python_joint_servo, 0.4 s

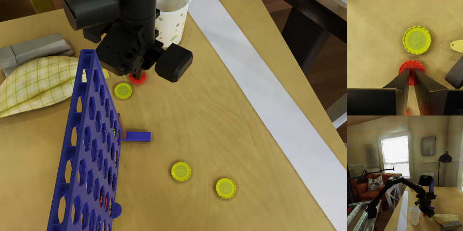R joints -12 133 98 -46 -4 -29, 462 -84 17, 16 4 -99, 30 -96 1, 5. Camera 645 225 532, -30 -34 -89, -75 67 0
arm.servo_j([-0.206, 2.316, 1.704, -0.809, -0.076, -0.500])
arm.gripper.move(0.005)

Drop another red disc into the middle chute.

arm.servo_j([-0.175, 2.254, 1.577, -0.667, -0.119, -0.484])
arm.gripper.move(0.006)
